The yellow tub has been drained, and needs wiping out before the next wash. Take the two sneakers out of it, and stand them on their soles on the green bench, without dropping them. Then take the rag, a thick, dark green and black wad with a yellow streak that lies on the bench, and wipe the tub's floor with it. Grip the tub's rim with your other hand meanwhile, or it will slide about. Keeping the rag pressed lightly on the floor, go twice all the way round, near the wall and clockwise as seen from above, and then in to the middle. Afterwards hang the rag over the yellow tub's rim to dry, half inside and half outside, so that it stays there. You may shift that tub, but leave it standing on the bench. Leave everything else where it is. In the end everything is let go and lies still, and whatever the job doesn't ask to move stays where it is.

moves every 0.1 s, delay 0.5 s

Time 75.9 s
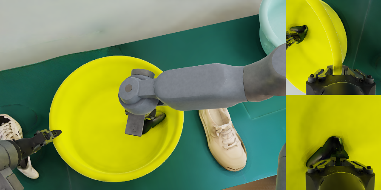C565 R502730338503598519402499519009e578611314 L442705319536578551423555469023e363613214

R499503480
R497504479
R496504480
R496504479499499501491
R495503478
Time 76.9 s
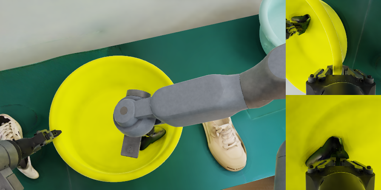C565 R500730325503598520402500519009e576612315 L442705319536578551423555469023e363613214

R487502481
R488502482499499502491
R487502482499499503491
R488502483
R490502486
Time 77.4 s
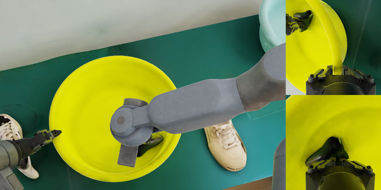C565 R497730320502598519402498519009e574613315 L442705319536578551423555469023e363613214

R488502488499499502491
R487502490500500503491e498510500
R484502490500499504491e497511500
R483502490499499504491
R482501490499499504491
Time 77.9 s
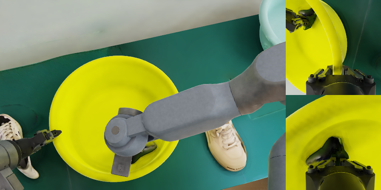C565 R491730315499598520402495519009e572615316 L442705319536578551423555469023e363613214

R483501491500499503491
R484501492500499503491
R487501494499499503491
R487501497499500503491
R485501499500500503491
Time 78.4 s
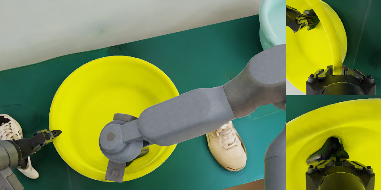C565 R484730312494598520402490519009e569618316 L442705319536578551423555469023e363613214

R483501500500500504491
R483501501500500504491
R483500502501499504491
R482500502501499504491
R483500502500500504491
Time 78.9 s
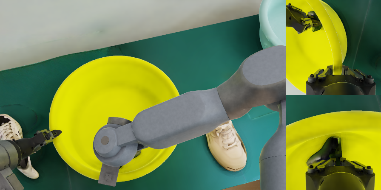C565 R479730311490597521403486518009e567620316 L442705319536578551423555469023e363613214

R487500502500500503491
R489500504500500503491
R487500507501499503491
R485500509501500504491
R486501509500500504491
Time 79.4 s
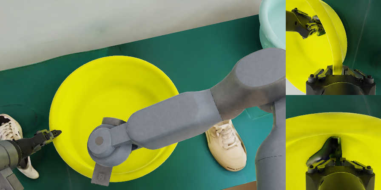C565 R471730312484596522404480518009e565622316 L442705319536578551423555469023e363613214

R487501509500500503491
R487500510501500503491
R487500510501500504491
R491501508
R492501510e496495501
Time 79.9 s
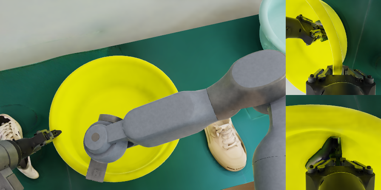C565 R465730316479595522405475518009e563624316 L442705319536578551423555469023e363613214

R492500514501500502491e496494501
R492498518502500503491
R495499516
R495499516500500502491
R494500517501500503491
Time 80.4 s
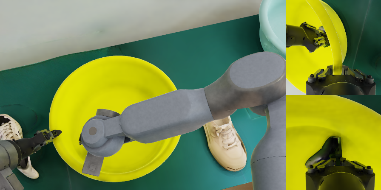C565 R460730319476594522406472518009e562624316 L442705319536578551423555469023e363613214

R495501517
R497502512e497495501
R504501508e499492501
R512500506500500498491
R518502505499500496491
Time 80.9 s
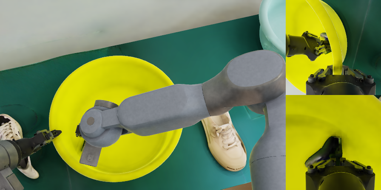C565 R457730327472593523407467517009e561623317 L442705319536578551423555469023e363613214

R518502504499500496491
R518502504499501497491
R518502503499501497491
R518502503499500496491
R517502503499500496491
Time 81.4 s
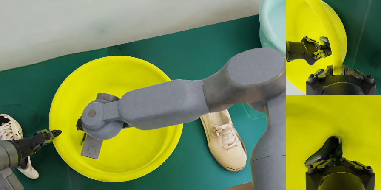C565 R459730330473593523406469517009e562621317 L442705319536578551423555469023e363613214

R511502502
R511502502
R513503502500500498491
R514503502500500497491
R514503502499500497491
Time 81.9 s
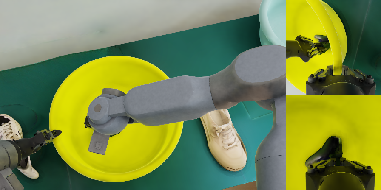C565 R466730332478595522405474518009e565619317 L442705319536578551423555469023e363613214

R515503502499500497491
R514503502499501497491
R513503502500500497491
R512503501
R512504501499500498491
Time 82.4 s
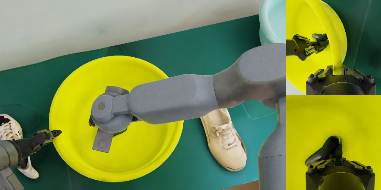C565 R469730332480595522404476517009e566618316 L442705319536578551423555469023e363613214

R511504501499501497491
R511503502499501497491
R511503502
R511504502
R512504502500501498491
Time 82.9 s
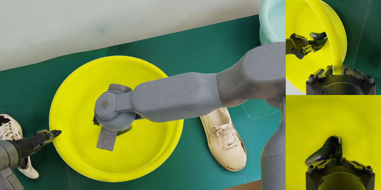C565 R473730333482596521404478517009e567617316 L442705319536578551423555469023e363613214

R512504501
R513504501500500497491
R513504501499500497491
R513503501499501497491
R511503501
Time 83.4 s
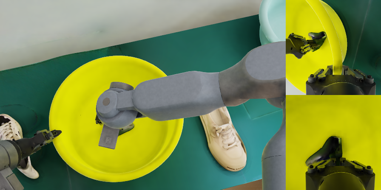C565 R475730334483596521404480517009e568616316 L442705319536578551423555469023e363613214

R509504501
R507504501
R507503501
R507503501
R500500500500500500491
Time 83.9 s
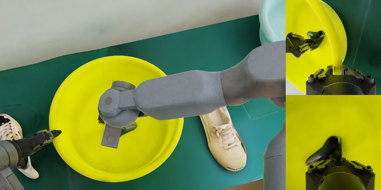C565 R477730334485597521403482517009e570615316 L442705319536578551423555469023e363613214

R500500500
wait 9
R502495500497507502491
R503490499494514505491
R503487500493516507491
R501486498492516508491
R500486499492516508491
R500486500493516507491
R500485499493516507491e515498495
R500485499492516507491e516496494
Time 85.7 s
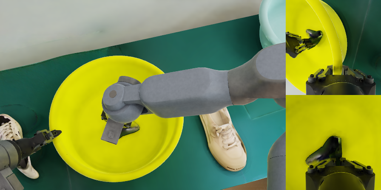C565 R480727334483597515410478537009e575616315 L442705319536578551423555469023e363613214

R502484502493517507491
R502485503493517507491
R503486499492516506491
R503486500492516506491e514495494
R502485501492516506491e514491494
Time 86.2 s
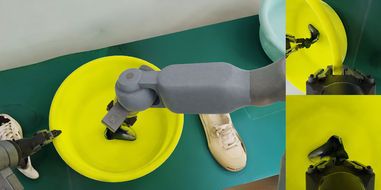C565 R482721333475597507428477565009e585618312 L442705319536578551423555469023e363613214

R506485503492516505491
R505485502492516505491
R505486501491516505491e514493492
R505487500491516505492e512489493
R509486505492516504491
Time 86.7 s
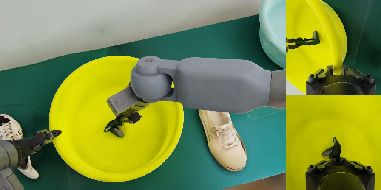C565 R484715333468595501451483585009e592618308 L442705319536578551423555469023e363613214

R509487502491516504491
R507486502490516504491e512492492
R507487501489515504491e510487493
R511487505491515503491
R512489505490515503491
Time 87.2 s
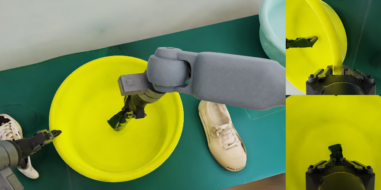C565 R489709333460591495482498598009e600615304 L442705319536578551423555469023e363613214

R512488503489515502491
R513488505489515502491e505473495
R514488506489514502491
R514489506489514502491
R514489505489514502491e503477494
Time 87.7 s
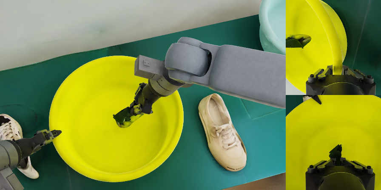C565 R493704332452587488507517598009e606611300 L442705319536578551423555469023e363613214

R515489505489514501491e502475494
R515489506489515501491
R515489504488515502491
R515490503488514502491e500477494
R515491504490513501491e497476495
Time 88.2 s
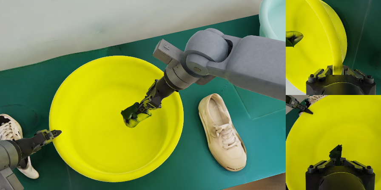C565 R499698332445582482530540587009e609601297 L442705319536578551423555469023e363613214

R513492504491511501492
R510494503493508501491
R511494502493509501492e495482497
R512493501492510501491e493477497
R512494501493508500492
